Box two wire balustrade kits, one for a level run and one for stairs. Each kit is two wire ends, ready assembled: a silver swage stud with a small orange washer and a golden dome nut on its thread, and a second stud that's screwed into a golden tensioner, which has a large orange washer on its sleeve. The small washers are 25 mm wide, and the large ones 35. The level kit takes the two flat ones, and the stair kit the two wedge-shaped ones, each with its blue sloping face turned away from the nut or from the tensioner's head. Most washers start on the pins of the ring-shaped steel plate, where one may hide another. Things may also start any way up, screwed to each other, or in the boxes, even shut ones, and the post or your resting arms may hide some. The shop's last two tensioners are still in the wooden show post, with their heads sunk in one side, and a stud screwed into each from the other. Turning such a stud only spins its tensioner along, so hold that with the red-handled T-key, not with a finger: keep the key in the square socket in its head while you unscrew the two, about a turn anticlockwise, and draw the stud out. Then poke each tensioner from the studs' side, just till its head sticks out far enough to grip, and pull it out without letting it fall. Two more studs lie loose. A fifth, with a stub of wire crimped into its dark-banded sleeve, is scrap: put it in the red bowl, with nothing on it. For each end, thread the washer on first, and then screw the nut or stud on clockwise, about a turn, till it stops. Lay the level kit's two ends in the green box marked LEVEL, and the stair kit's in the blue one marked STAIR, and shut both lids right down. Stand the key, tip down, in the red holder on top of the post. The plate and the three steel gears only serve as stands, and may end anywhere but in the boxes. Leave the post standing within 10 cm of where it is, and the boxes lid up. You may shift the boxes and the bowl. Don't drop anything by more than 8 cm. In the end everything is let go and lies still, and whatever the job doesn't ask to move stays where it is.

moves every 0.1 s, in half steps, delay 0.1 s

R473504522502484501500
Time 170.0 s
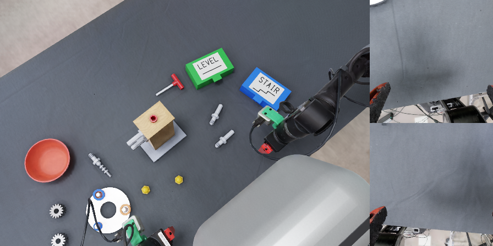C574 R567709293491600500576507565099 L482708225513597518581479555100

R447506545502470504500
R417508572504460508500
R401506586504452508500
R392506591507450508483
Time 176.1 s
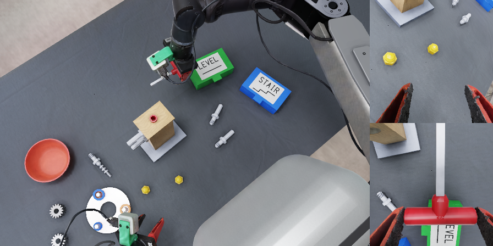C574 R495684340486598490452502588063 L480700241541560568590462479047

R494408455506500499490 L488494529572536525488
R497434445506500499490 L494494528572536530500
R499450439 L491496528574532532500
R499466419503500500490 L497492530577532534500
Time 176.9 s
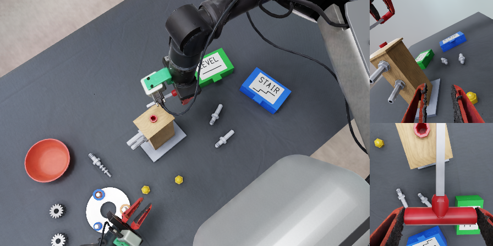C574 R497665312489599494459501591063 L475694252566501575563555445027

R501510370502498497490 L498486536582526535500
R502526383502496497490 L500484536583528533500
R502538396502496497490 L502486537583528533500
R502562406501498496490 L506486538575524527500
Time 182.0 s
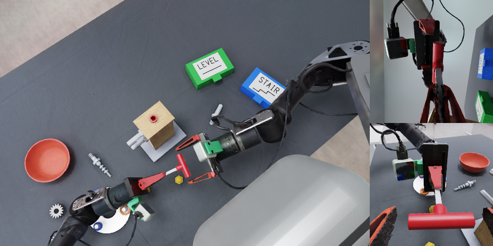C574 R499682271412532464463501593079 L488687269589477538522597508007

hold
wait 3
R497508500497498510500
R496514499497496520500
R500518500497498513500
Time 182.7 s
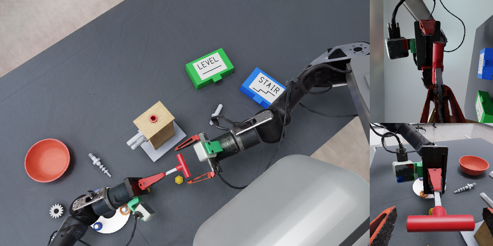C574 R498682271411527464462500593079 L488687269589477538522597508007

R504516501
R503504500500500500469
R500500500500500500469
R500500500500500500480
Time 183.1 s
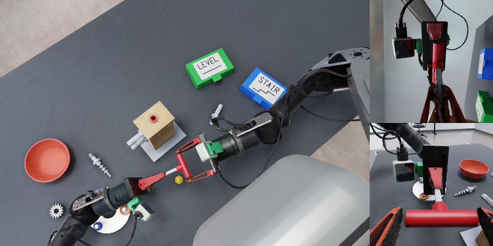C574 R498684271410524463462499592066 L488687269589477538522597508007

R500500500500498500486
R500500500500498500486
R500500500500500500486
hold
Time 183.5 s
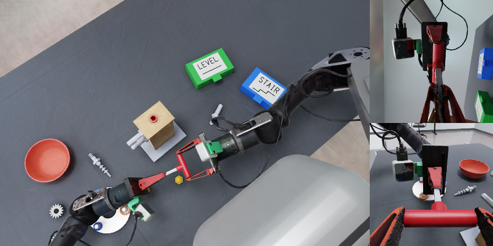C574 R498684271410524463462500592063 L488687269589477538522597508007

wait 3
L499500502500500500527
L499500502500500500527
L500502500500500500519
L500500500
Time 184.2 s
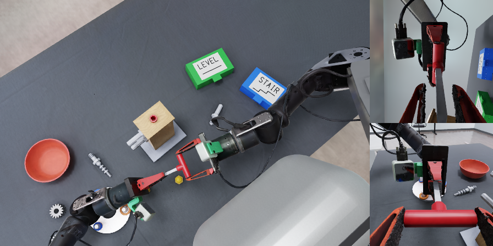C574 R498684271410524463462500592063 L488687269589477538522597508031

hold
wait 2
L456514481
L415526463497500500500
L431524475
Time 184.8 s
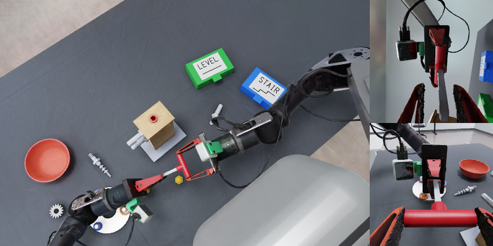C574 R498684271410524463462500592063 L485688267590475536524597508032

L467512490
L495502496
hold
hold
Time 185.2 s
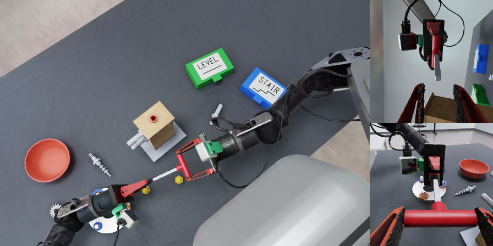C574 R498684271410524463462500592063 L477690265589477539522597507032

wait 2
R516500532484500498490 L481500518518488519500
R530500563466502494490 L461498538538478536500
R550512612455504486490 L436494557553468556500
R562514633449504484490 L422492566563464566500
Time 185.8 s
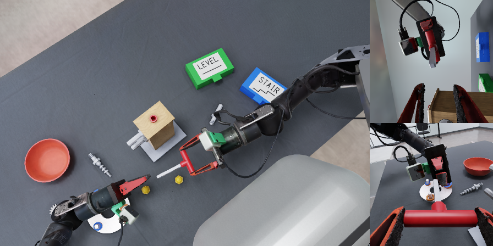C574 R502684275412519457460518590063 L475690269589483543505596526032

R564514647445504483490 L420492565560464563500
R560516645446498481490 L428492564553464559500
R541514630455494483490 L458492548538476539500
R522510613461494485490 L482492534523486523500
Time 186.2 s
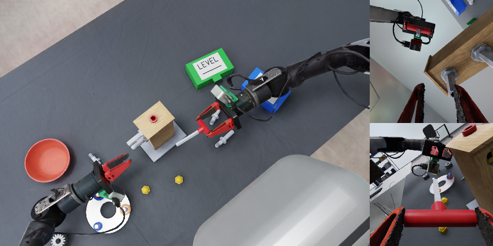C574 R514686300415511448463557573063 L462690281580498560459571557032

R497506589467490490490 L499494524510494510500
R480506575470488492490 L507496520
R458506564470486492490 L507494513
R448506558469484491490 L504494508
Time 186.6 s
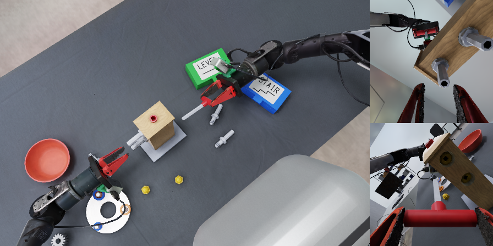C574 R515689319419505441465577554063 L461690284577500563451564560032

R451500525482488497490 L498496506
R458496493496494502490 L496496505
R477492480 L496496505
R492494491 L498496503
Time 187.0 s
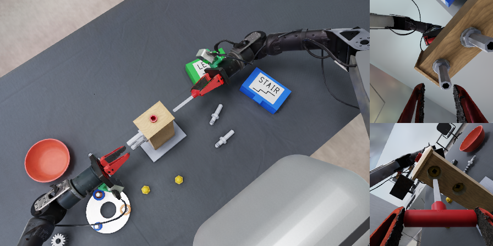C574 R508690324423501436465583544063 L461690285578500563452564560032

R497496498 L498498503
R497496500
R497496500
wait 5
L507500520513498513500
L517500541527498524500
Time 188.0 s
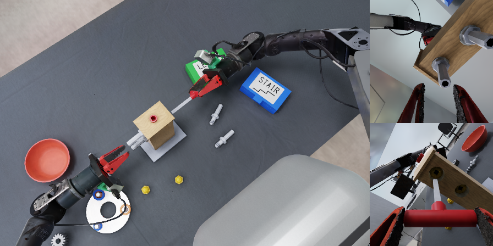C574 R507690323423501436465583543063 L461689285577500564450562561032

L533496546530500523500
L541496539529500522500
L535498527516500512500
L527498518
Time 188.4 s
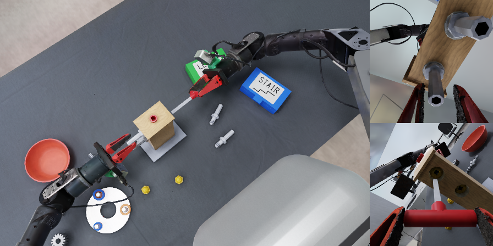C574 R507690323423501436465583543063 L466689293576501565440540570032

L514498508
L506498502
L502498501501500498469
L500500500501500498469
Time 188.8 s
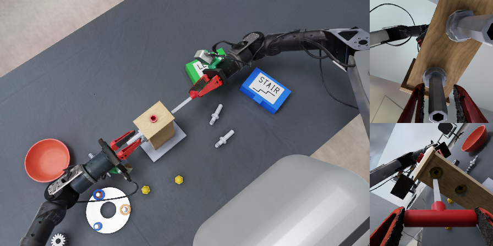C574 R507690323423501436465583543063 L468689295576500565440539570025

L501500498500500500482
L500502503498498499488
L499502502500498500488
L499504502500500500488
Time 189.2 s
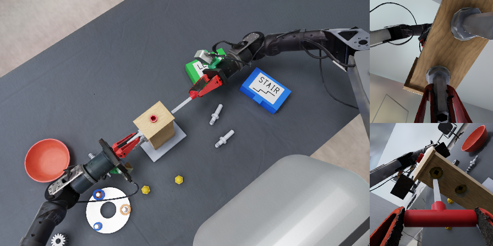C574 R507690323423501436465583543063 L469689294577499564441539571013

hold
hold
hold
hold
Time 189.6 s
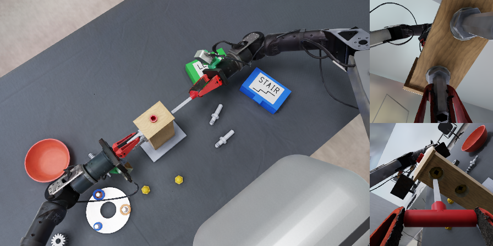C574 R507690323423501436465583543063 L469689294577499564441538571013

R490502497474500478490
R479504494449500455490
R473506489441500452490
R469508484441500452490
R481508488466500472490
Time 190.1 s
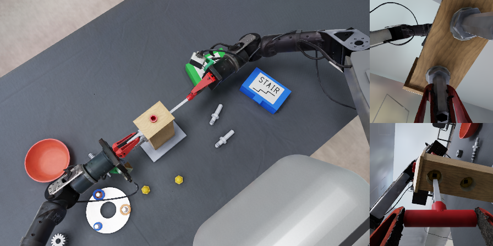C574 R504690322423501436492599511063 L469689294577499564441538571013

R492504494490498493490
R495498496
R492494497
R494496495
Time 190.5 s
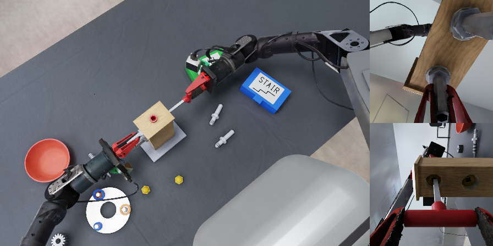C574 R502690321423501436500600501063 L469689294577499564441538571013

R495496496
hold
hold
hold
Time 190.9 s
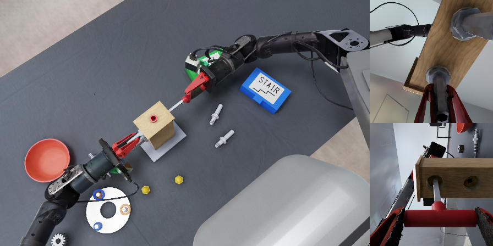C574 R501689320423501436500600501063 L469689294577499564441538571013

hold
R504502501
R512504501
R510504503
R507504500
R500500497
R495496496
R492498494
R492500494
R492500494
R492500491
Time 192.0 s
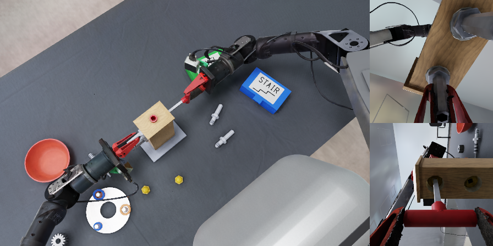C574 R501689320423501436501600501063 L469689294577499564441538571013

R489500489
R486500489
R490500493
R494500495
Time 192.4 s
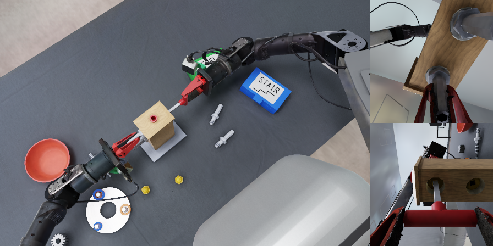C574 R499689318423501436500600501063 L469689294577499564441538571013

R495500496
R495500496
R495500496
R494500495
R495500496
R495500496
R495500496
R495500496
R495500496
R495500496
R495500496
R497500498524500521490 L498500499476500482490
R500500500548502539490 L495500496452500463490
R500500500565502553490 L496500495436502448490
R500498500577502561490 L496500495425502437490
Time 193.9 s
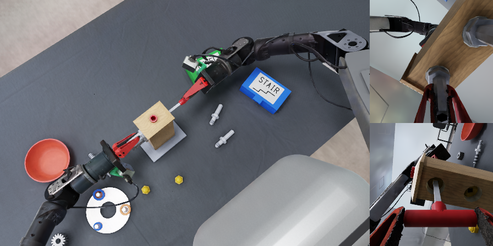C574 R499689318423501436481595525063 L469689294577500564452566558013

R500498500581500565490 L495498494422502435490
R500500500581500565490 L495498494422502435490
R500500500580500567490 L498496493422504435490
R501502498580502567490 L499494494422504435490
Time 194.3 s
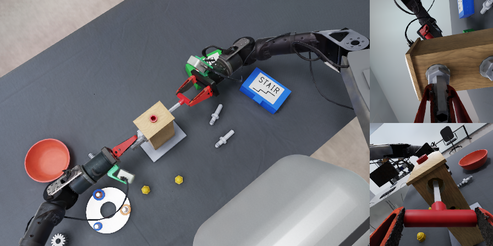C574 R499689318422501437444546569063 L468689294577500564495600506013

R501502498578502565490 L499492494423506433490
R501502498578502565490 L499490494421504432490
R501502498580502564490 L500490493421504432490
R501502498580502564490 L499488494423504433490
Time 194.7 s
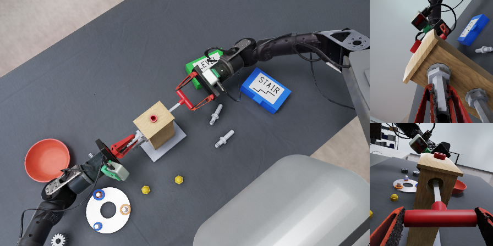C574 R499689318422500438443460571063 L467690294578500563545569444013

R501502498578500565490 L499488494424506432490
R502500497578500565490 L499486494422506430490
R501502496578500565490 L499488494422504430490
R501502496580500567490 L499490494422504430490
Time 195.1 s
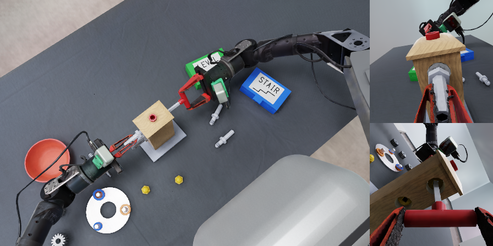C574 R499689319421500438472411535064 L467691294578499562562509422013

R501502496578500565490 L499490494421504429490
R501504496578498565490 L499488494420504431490
R502504497567498557490 L500488497432502440490
R502502497555498547490 L498488496447502451490
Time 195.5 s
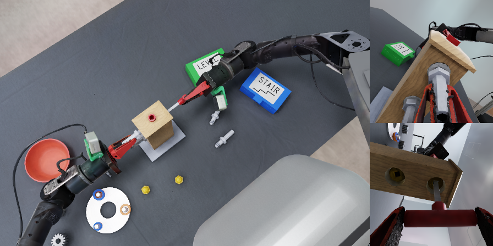C574 R499689319422499438519404478064 L467691293578498562547437438013

R504502495527498524490 L493492492472500474490
R504502495505498506490 L486492489493500492490
R504502498 L484492488
R504502498 L487490490
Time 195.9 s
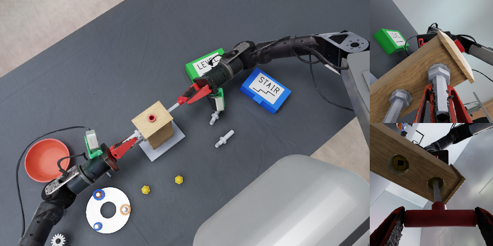C574 R499689318422498437533414461064 L467691293578497562536420452013

R504502498 L489490491
R504502498 L490490493
R504500498 L490490493
L490490493
L490490493
L490490493
L494492495
